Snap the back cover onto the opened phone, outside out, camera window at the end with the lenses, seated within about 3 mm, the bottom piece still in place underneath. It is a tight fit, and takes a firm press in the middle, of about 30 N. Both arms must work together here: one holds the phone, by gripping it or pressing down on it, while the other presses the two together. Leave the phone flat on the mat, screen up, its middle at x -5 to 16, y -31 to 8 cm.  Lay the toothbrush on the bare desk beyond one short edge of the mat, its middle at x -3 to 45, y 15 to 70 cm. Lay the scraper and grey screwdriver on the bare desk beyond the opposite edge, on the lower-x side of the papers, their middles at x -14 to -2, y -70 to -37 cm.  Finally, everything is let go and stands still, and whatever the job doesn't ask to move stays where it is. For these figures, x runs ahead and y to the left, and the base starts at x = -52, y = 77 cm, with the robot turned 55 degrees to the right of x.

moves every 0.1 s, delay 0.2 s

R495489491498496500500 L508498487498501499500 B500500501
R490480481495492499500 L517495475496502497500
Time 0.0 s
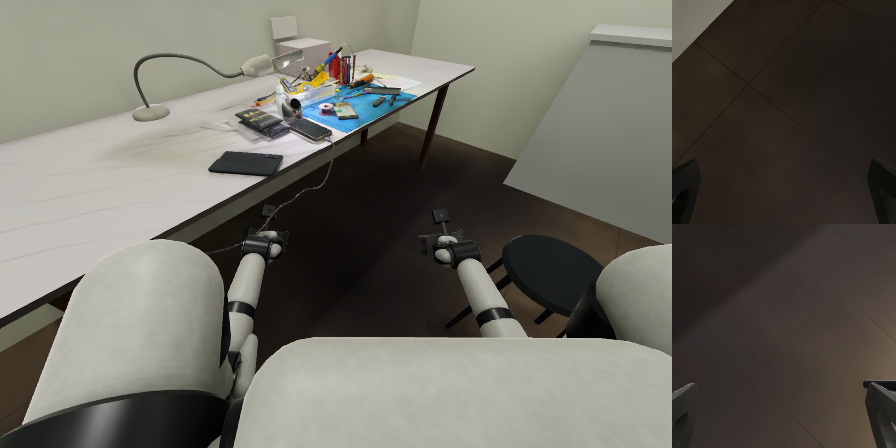C546 R585657382515566574597477501089e574603264 L440654385484565574597524500089e452603266

R488475477494490499500 L519496467495502497500
R493491483495494499500 L510502476496502499500
R493492483496494499495 L510501477496502499500
R488486478494492500495 L515498471495502498500e505507478
R486477476494491500500 L520495467495503497500e507508474
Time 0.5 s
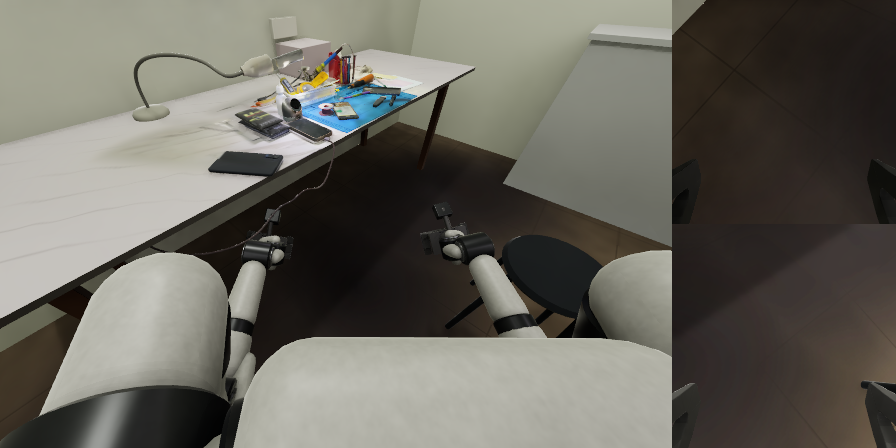C546 R580646375507570571596477513087e581602259 L445652374488570570598520497089e452606258

R493487485496494499500 L513501477496502497500
R493488484496494499500 L513500479497501497500
R491486477493492499500 L518496473496502497500
R487475477494490500500 L521494468495503497500
R495486486496495499500 L514501477496502498500
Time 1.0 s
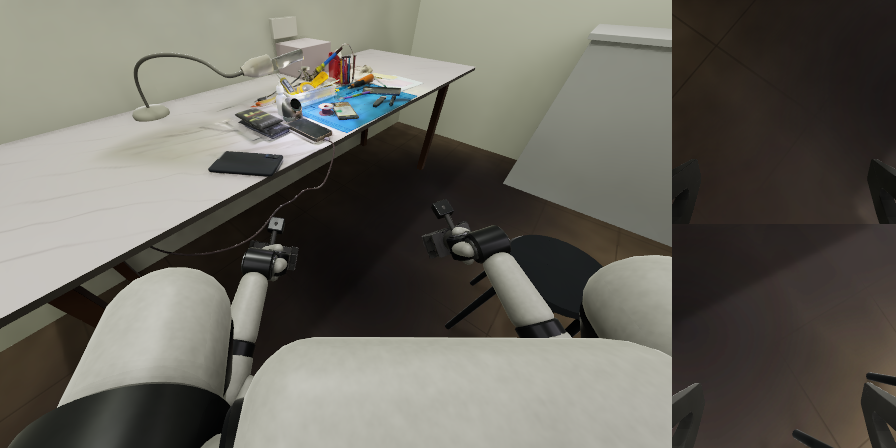C546 R574636365497576565594479529084e588599254 L453650362493575566599516493089e453608249

R495486486496495499493 L512500477496502498500
R491482480494492499493 L516496472495502498500
R488473478495490499500 L520495467495503497500
R495486486497495499500 L513499478496502498500
R494485487497495499500 L512497477496502498500
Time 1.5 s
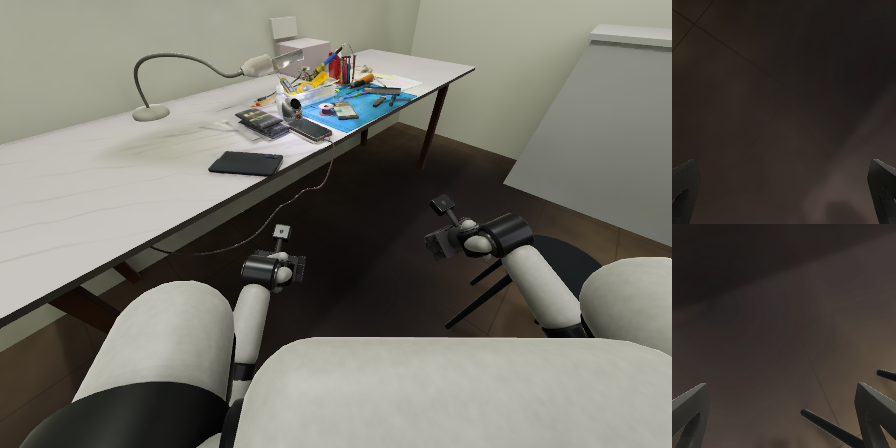C546 R569625355489581558589482542077e597593253 L461648349498579561599510489089e455609241

R491481481494492499500e526473506 L516492472496503498500
R488472479495490499500e542451512 L521490467495504497500
R501480491499495496500 L513497477496502498500
R498476485497493496494 L515486475496503498500
R487467473493489499494 L521480470491506497500
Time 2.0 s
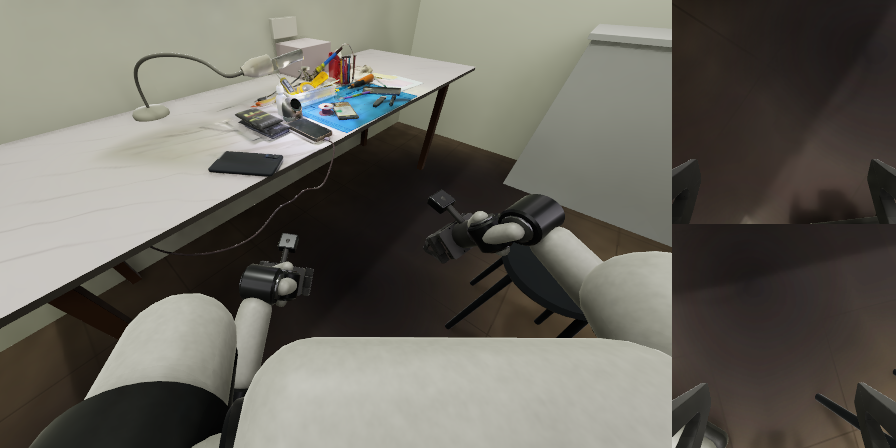C546 R564615348483584551583484554077e608578255 L467645337503583556599506486089e454607234

R498471483496493496500 L511480475494505500500e477463493
R513480501501499494500 L501483489501501502500
R498479487496495498500 L507477490496504500494
R495484485495495500500 L509481485495504499494
R506482500500498497500e502460502 L505480493502501500500
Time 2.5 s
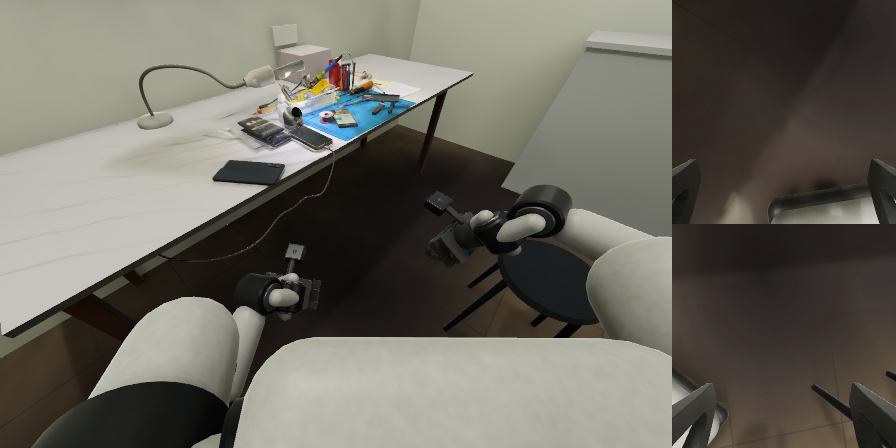C546 R560616340475588540574491567072e623556263 L476648328507588547598502482087e452605232

R496475490498495498500e502447504 L509476490497504499500
R495481485496495499500 L510480484496504499500
R504478504502498498500 L505481492501501500500
R496475490498494499493 L506473494497504500500
R494483485496495500493 L505477490497504500500
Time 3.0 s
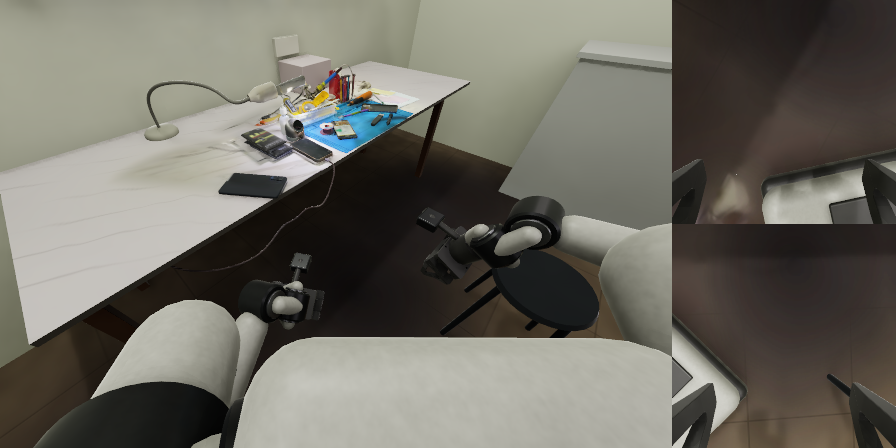C545 R557615337476589537569489571072e620546264 L476647327510587548598501479084e448602232

R500486497 L503479496502501500495
R496476491498495498500 L505473494497505500495
R495482487496495499500e498465503 L506476490497504500500
R500485498 L502480495502501501500
R498475495499494498500 L503472497498504501500
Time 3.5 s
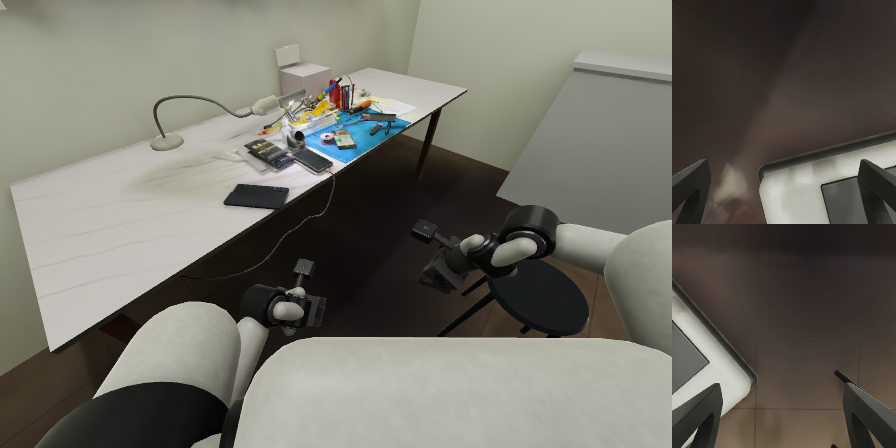C546 R553622324472592527563497578065e621547260 L480651321513590542596499473079e447603229

R495480490498494499500 L504475492497504501500
R497487495499497500500e498473502 L502479498502501501500
R496480488497493499500e498463503 L504473498498504500500
R497480490497494499500 L504475492497503500500e496473500
R499481503502498499500 L502481496501501501500e497479496
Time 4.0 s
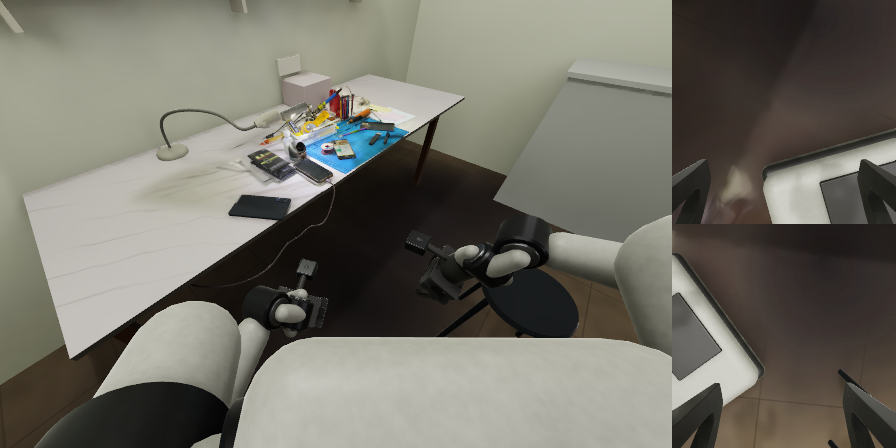C546 R551626319470593520555500583065e620544261 L481650319512590541596500471079e445601228

R502489498500495498493 L502478496499503501491
R502495497499495498493e497477504 L502483492499502501491
R500492493498493499500e497469505 L503475495498503500500
R502488502501495499500 L503478495499503500500
R501482503502493499500 L503474496498504500500
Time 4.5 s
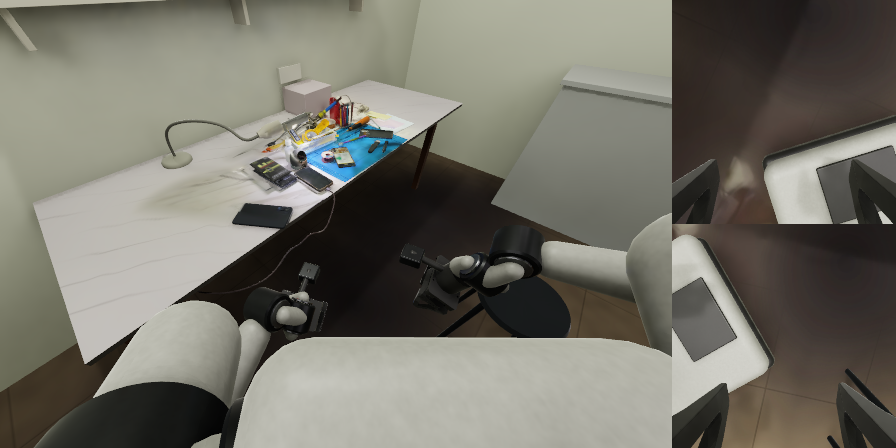C545 R550631319469594515547501589058e620543265 L482651321513590541595501470069e445600231

R501491498500495499500 L503481494499503500500
R502496498e497482506 L503485497
R501494498500495499500e496478507 L504480497498503500500
R502493502501495498500 L503481496499502501500
R502488505501493498500 L504473498499503500500
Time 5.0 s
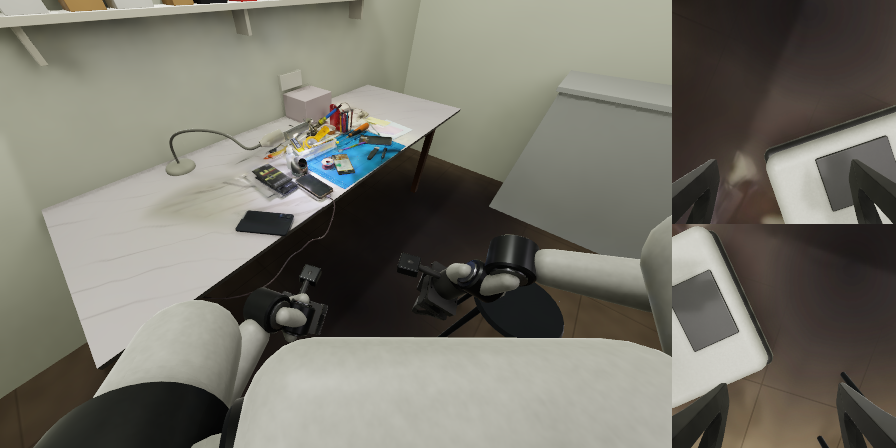C546 R548639314468594512539501592058e618546263 L481656317514592538594500466069e442603230

R502493500500495499500 L503477497500502500500
R501491496499493499500 L504473497499504500500
R502494497500495499500 L504479495500503500500
R501496497e497485505 L502485498
R502496497500494499494e496482506 L502480497498504501491
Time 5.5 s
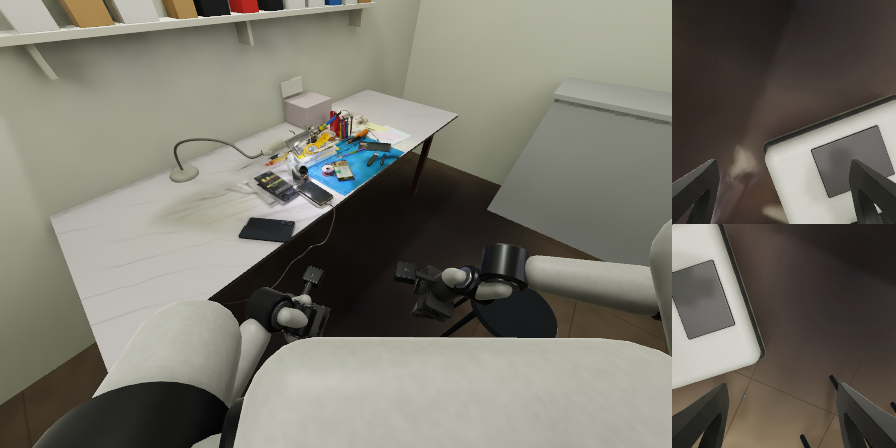C545 R551641318468594510528499596058e620546268 L485653317514592537593500464069e445600231

R502496501500495498494 L502481496499504501491
R503490504501493498500 L503473497499505500495
R501492501501494499500 L502479496500504501500
R503493496500493498500 L503472497499505501500
R502495498500495499500 L502479496499504501500
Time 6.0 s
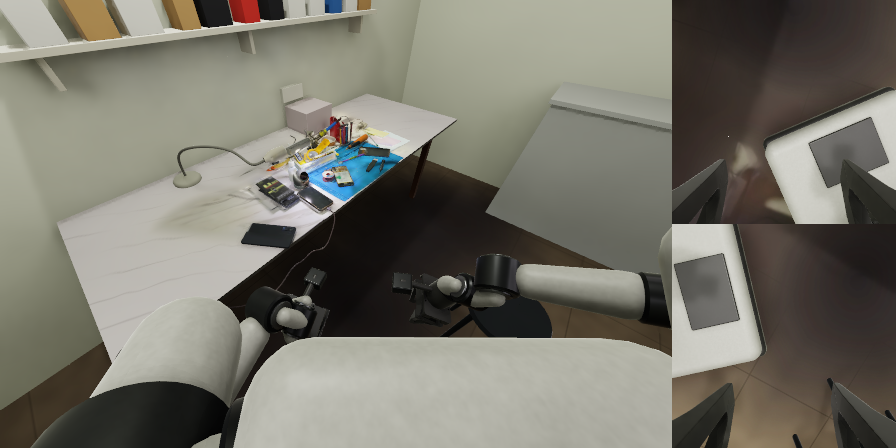C546 R547648316468594507520499598052e615549269 L483654316516592535591499459060e438600234

R502496498 L499485499
R502495496499492498500 L502479495500509501494
R503495493499484497500 L504467494500516500494
R502494495499489498500 L498471499501511502500
R503489500501489498494 L495474500501512503494
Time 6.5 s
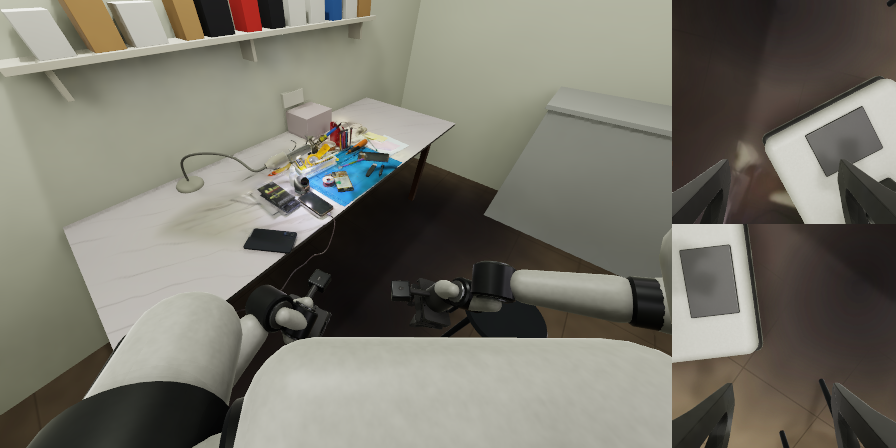C546 R551650311468595501505500600052e617546267 L489648311522593530585497447054e434590236

R503489499501484498494 L502475496500517501494
R505490496500481498494 L496473499500520502492e465438538
R507492496500481497500 L493473503501519502495e475440533
R509496499501490497500 L496483501501511502500e488463517
R508497499501491497500 L495486501501510502495
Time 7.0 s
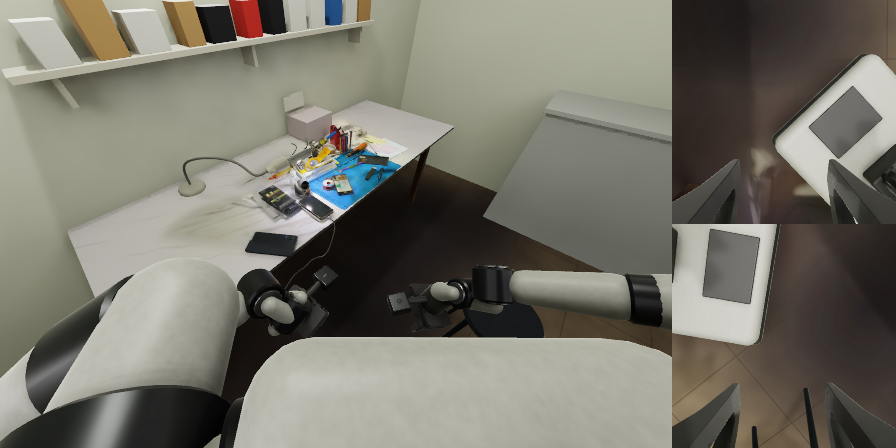C546 R547650310469595493476499597044e615546270 L488641311529593524568498426044e416571252

R507496497500489497500 L500485499501512501495
R508495498500489497500 L497484500501512501500
R508498501501494498500 L496489503501506501500
R508499500500495498493 L497492500500505501495
R508499498500494497493 L500492497499507501495
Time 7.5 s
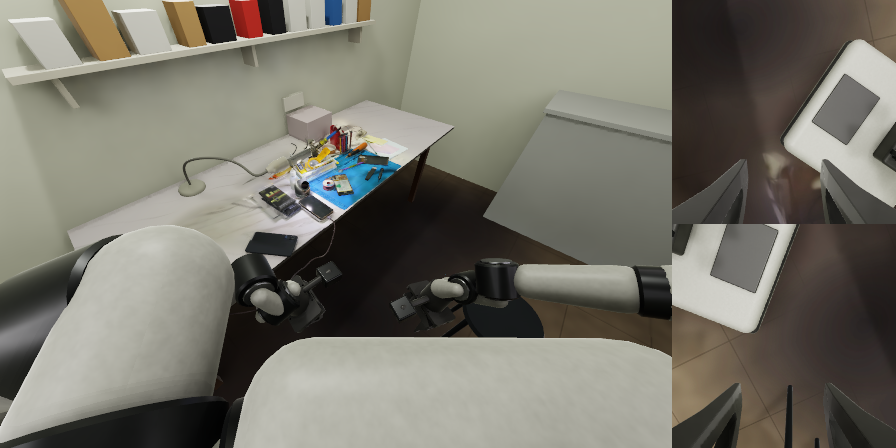C546 R547648309472595490461499592044e614543270 L487635312531593521555501417039e412557259

R507498499500494497500 L499490498500507501500
R506498499500494498500 L498489501501506501500e499475506
R506498499500493498500 L498491498500507500500e500475505
R507499499500494498500 L495492502500506501500
R506500500501497498500 L494495503500503502500
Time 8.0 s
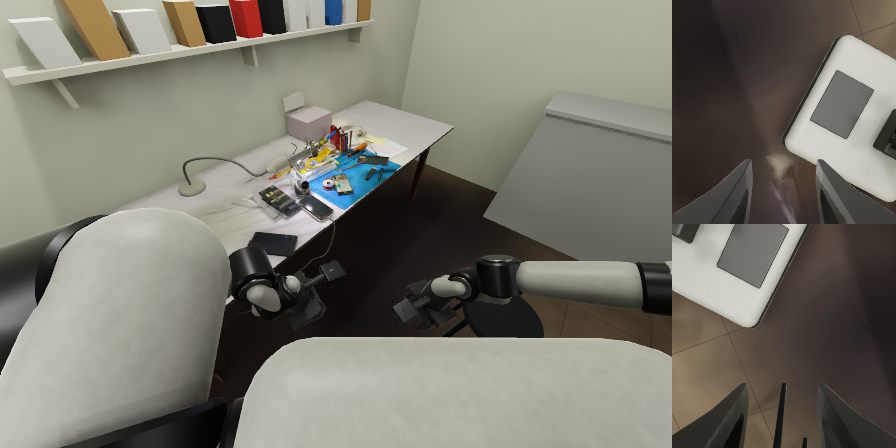C546 R548646308475596486451500587037e614542271 L490632309536592516544498410034e412550261

R506501501 L497498499
R505501500 L498499498
R505500501 L498499498
R505501501 L498499499
R504500501 L498499499
R503500501 L498500499
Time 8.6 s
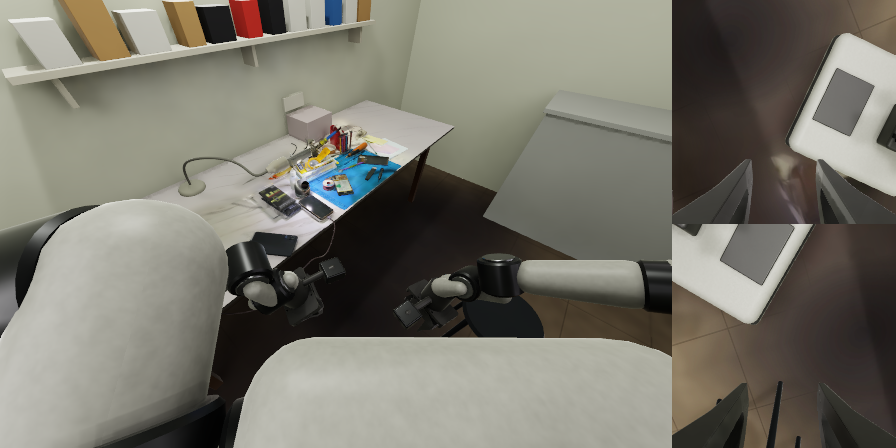C546 R548646307476596486448499586037e614541271 L489630311535592516542499409034e411547262

R503500501 L498500499
L498499499
hold
hold
B504498504
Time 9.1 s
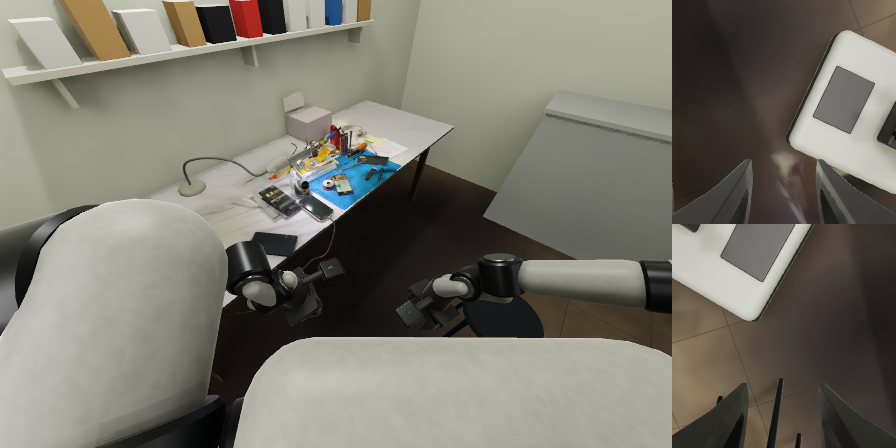C546 R549646308477596486449500586037e615541271 L488630311534593516542500409034e411547262

B509496508
B513494510
B516492512
B517492512
B518492511
B518492511
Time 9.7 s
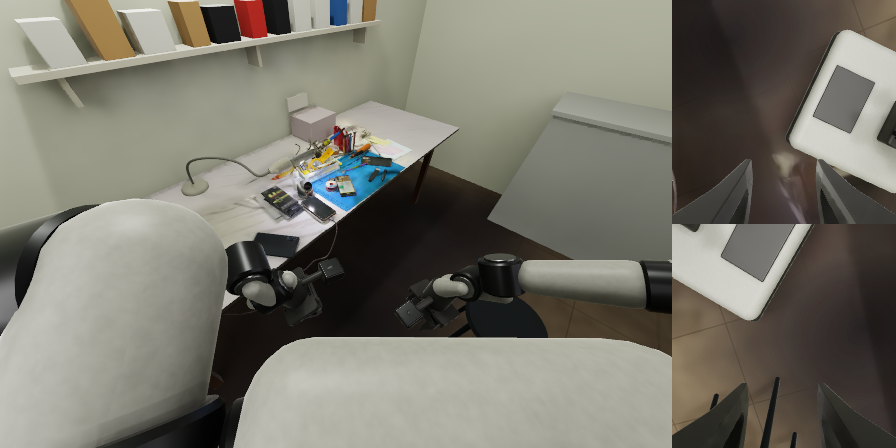C546 R549646309477596486448500585037e615541272 L488630312534593516543500410034e412546263

B518491512
B517491512
B517491512
B517492512
B517492512
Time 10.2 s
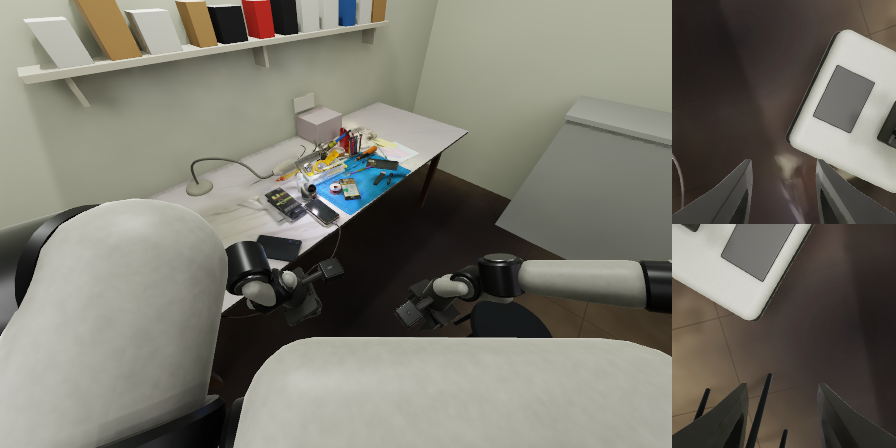C545 R549648312477596486449500586037e614543275 L488632316535593515542500409034e411548267

B518492512
B518492511
B518491511
B517491512
B517491512
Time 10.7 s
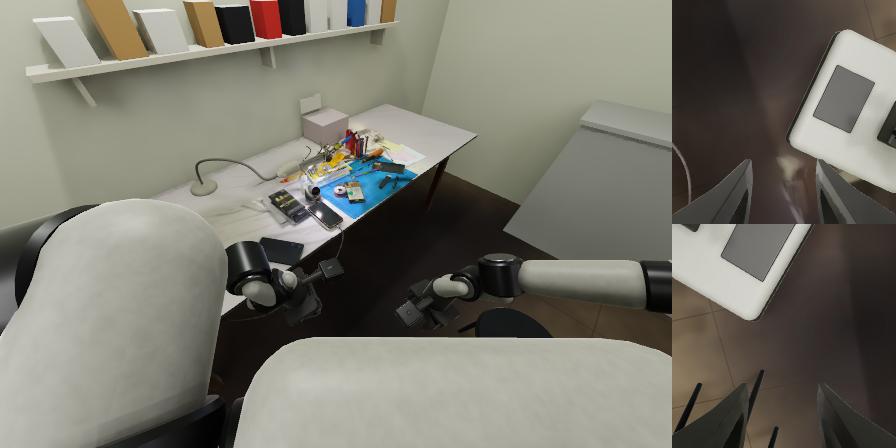C545 R547646314477596486448500586037e612540278 L486630318534593516542500409034e409546269

B517492512
B517492512
B517492512
B517492512
B517491511
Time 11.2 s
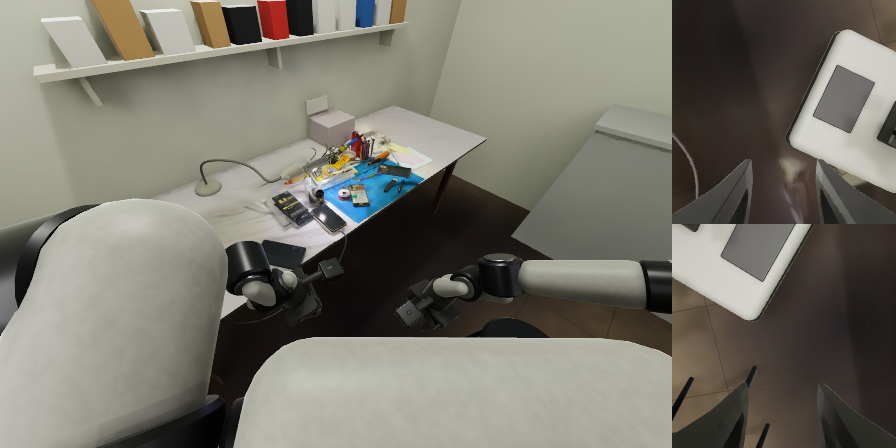C546 R548648311477596486448500585037e614542274 L487632313534593516543500410034e411548264

B518491511
B518491511
B518491512
B517492512
B517492512
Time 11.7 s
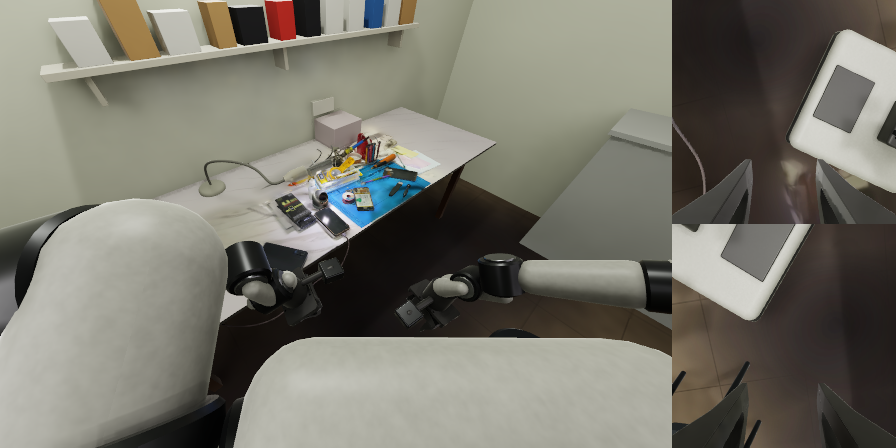C546 R545649313477596486449500586037e610543276 L483633317535593515542500409034e407549268

B517492512
B517492512
B517491512
B517491512
B517491512
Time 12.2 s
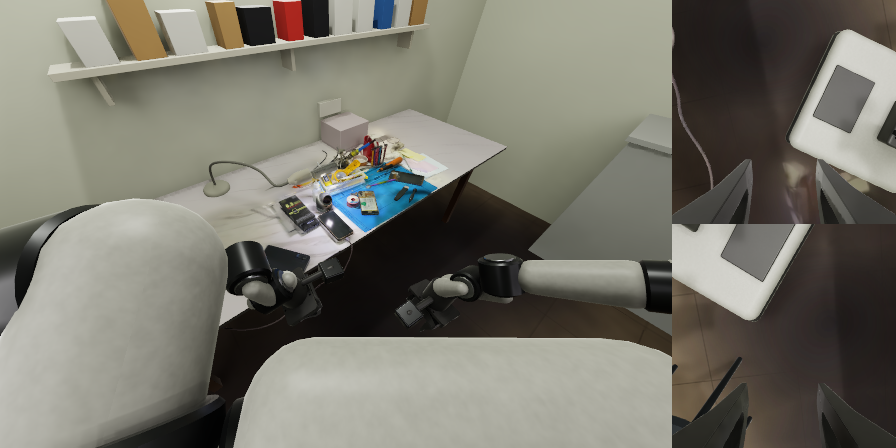C546 R549647310477596486449500586037e614541273 L487631314535593515542500409034e411547265

B517491511
B518492511
B517492511
B518492512
B517492512
